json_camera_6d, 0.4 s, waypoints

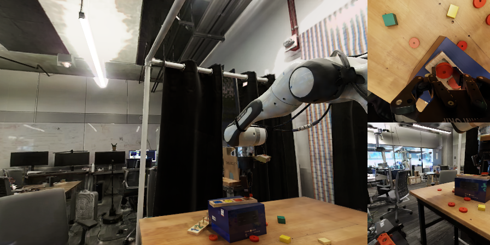R 301 331 837, 4 99 -15, -53 -11 -84, 36. Camera 370, -3 -99 15
{"arm": {"position": [0.301, 0.331, 0.837], "rotation": [0.846, -0.113, -0.521, -0.531, -0.105, -0.841], "gripper": 0.036}}

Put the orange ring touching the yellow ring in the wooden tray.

{"arm": {"position": [0.301, 0.341, 0.836], "rotation": [0.845, -0.102, -0.525, -0.534, -0.107, -0.839], "gripper": 0.000}}
